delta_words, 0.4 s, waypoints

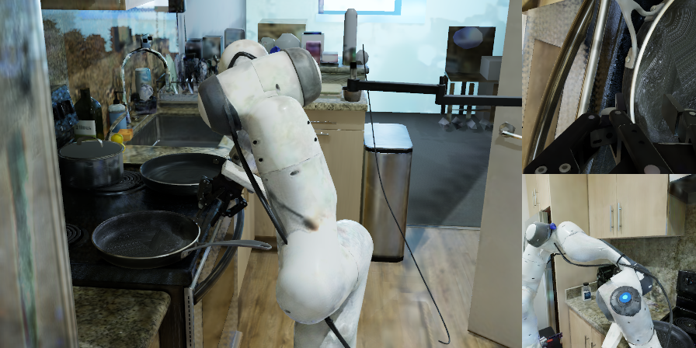R -139 672 1520, -55 83 -10, -82 -56 -12, 39. Camera 813, 0 34 94, 100 0 0

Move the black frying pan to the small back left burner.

R left 26 down 51 away 5 tipaway 1 tipright 1 open 1
